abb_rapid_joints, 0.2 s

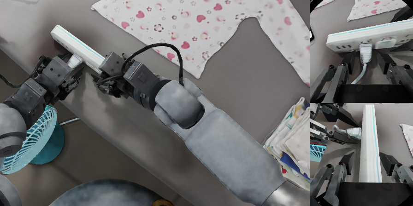R joints -13 86 -64 74 40 -24 -14, 330 323 20, 0 74 -67, 100 0 0, 57. L joints 116 -24 -22 -118 -47 -2 -34, 301 383 22, 75 7 -66, -6 -98 -18, 48. Camera 163 46 1149, 15 11 -98, 58 -81 0
T_ROB_R: MoveAbsJ [-13.3,86.5,-64.1,74.0,39.7,-24.5,-13.8], vmax, fine, tool0;
T_ROB_R: g_MoveTo 57.2;
T_ROB_L: MoveAbsJ [116.3,-24.2,-22.4,-117.9,-46.7,-2.3,-34.3], vmax, fine, tool0;
T_ROB_L: g_MoveTo 47.8;

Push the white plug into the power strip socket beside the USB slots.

T_ROB_R: MoveAbsJ [-12.9,85.8,-63.5,75.8,40.0,-26.0,-13.4], vmax, fine, tool0;
T_ROB_R: g_MoveTo 58.4;
T_ROB_L: MoveAbsJ [120.2,-22.8,-24.9,-119.6,-47.1,-3.4,-35.4], vmax, fine, tool0;
T_ROB_L: g_MoveTo 48.0;
